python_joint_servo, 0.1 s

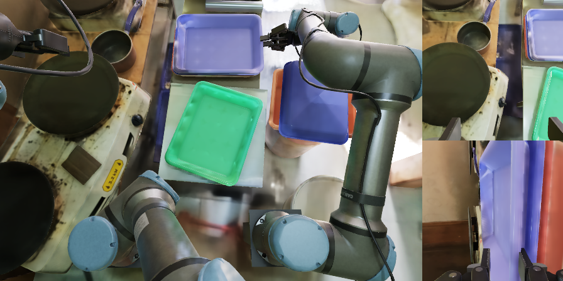R joints -101 -160 -52 -112 164 -55, 739 -247 99, -2 98 -18, 0 -18 -98, 31. L joints -46 -55 -111 -86 73 41, 370 287 529, 44 -2 -90, -1 -100 2, 88. Camera 40 -51 945, 31 2 -95, -1 -100 -2
right.servo_j([-1.759, -2.799, -0.914, -1.952, 2.856, -0.964])
right.gripper.move(0.031)
left.servo_j([-0.806, -0.958, -1.934, -1.505, 1.275, 0.717])
left.gripper.move(0.088)

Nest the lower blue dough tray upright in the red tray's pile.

right.servo_j([-1.774, -2.810, -0.881, -2.000, 2.842, -0.993])
right.gripper.move(0.032)
